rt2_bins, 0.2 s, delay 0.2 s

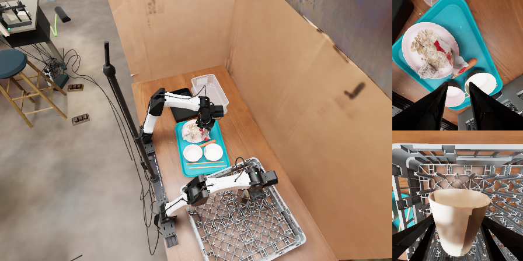R 468 -286 168, 21 6 -98, 10 -99 -4, 69. L 369 151 148, 6 1 -100, 74 -67 4, 39. Camera 91 -505 1277, 16 50 -85, 95 -31 0

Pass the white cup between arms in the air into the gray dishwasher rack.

0 128 129 125 129 128 128 176 128 128 129 128 128 127 140
